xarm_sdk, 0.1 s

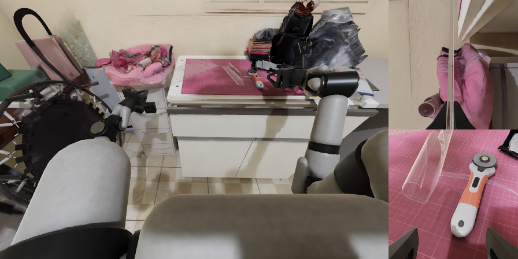R 615 -275 91, 88 31 -35, 33 -94 0, 52. L 615 277 17, 92 -39 1, 1 0 -100, 3. Base. Camera 63 60 346, 69 0 -72, 0 -100 0
right.set_servo_cartesian([614.9, -274.8, 90.6, 179.4, -69.7, 20.1])
right.set_gripper_position(490)
left.set_servo_cartesian([615.1, 277.2, 17.0, -89.6, 0.4, -112.9])
left.set_gripper_position(28)
base.move(0.0, 0.0, 0.0)

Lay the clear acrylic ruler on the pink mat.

right.set_servo_cartesian([614.9, -275.0, 90.6, 179.2, -69.8, 20.3])
right.set_gripper_position(493)
left.set_servo_cartesian([611.8, 272.0, 18.7, -89.5, 0.2, -112.4])
left.set_gripper_position(0)
base.move(0.0, -0.1, 0.0)
